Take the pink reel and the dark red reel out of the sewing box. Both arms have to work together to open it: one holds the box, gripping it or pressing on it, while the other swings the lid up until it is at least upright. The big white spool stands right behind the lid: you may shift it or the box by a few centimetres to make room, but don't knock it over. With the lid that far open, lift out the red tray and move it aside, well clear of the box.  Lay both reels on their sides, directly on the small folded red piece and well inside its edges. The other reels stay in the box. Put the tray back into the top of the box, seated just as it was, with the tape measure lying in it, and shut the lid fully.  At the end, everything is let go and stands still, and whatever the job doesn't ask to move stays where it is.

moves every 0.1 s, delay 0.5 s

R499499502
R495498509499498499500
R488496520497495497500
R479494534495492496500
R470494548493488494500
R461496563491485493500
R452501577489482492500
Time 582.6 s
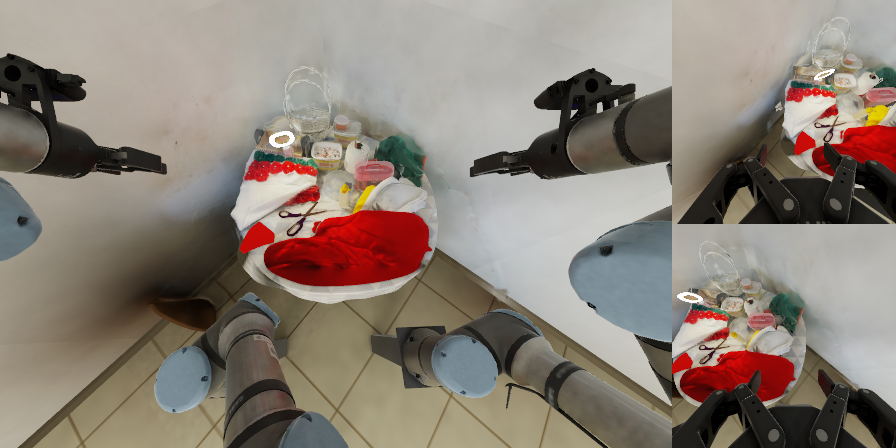C563 R587588327497587549600501506088 L406586322499587550600500502087

R444508589487480491500
R436518599486477491500
R430531607485476491500
R445528583489481493500
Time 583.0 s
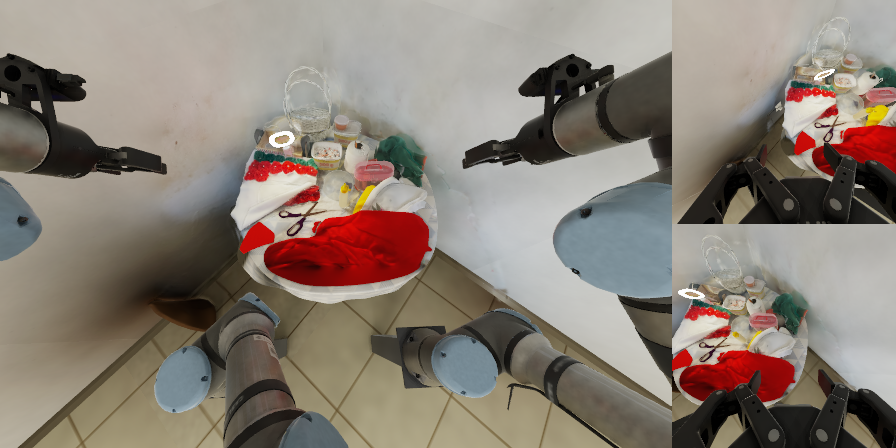C563 R581586335496589545599497513088 L406586322499587550600500502087

R442539586488480493500
R439551588488479494500
R433566594486477494500
R446556575489482495500
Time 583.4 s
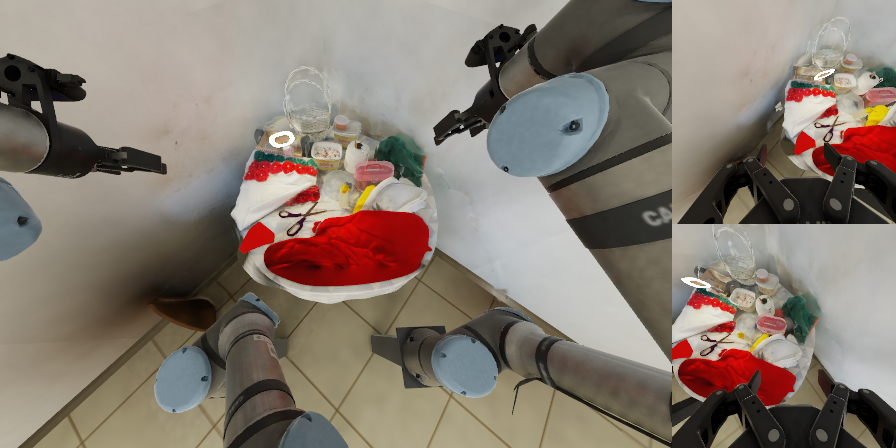C563 R568588357497594534595492531088 L406586322499587550600500502087

R444566574488481495500
R445575572488481495500
R443586572488480496500
R455570555490484497500
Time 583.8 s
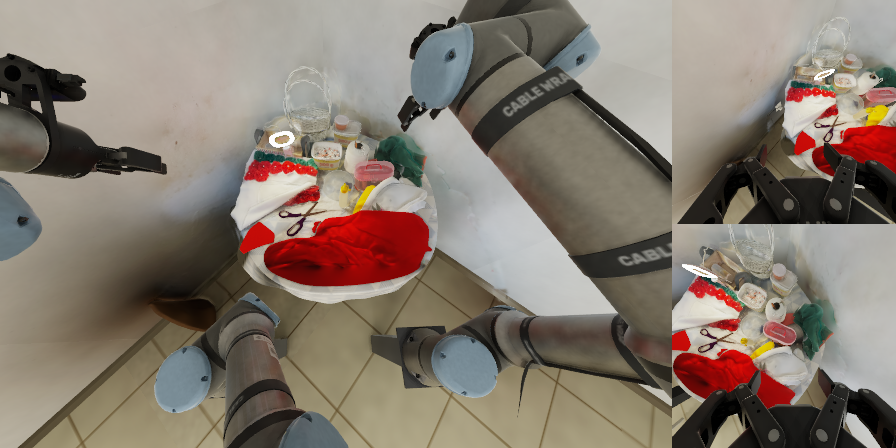C563 R554598379497597523588491547088 L406586322499587550600500502087

R457573551491485497500
R460572544491486498500
R463572540492487498500
R468566534492488498500
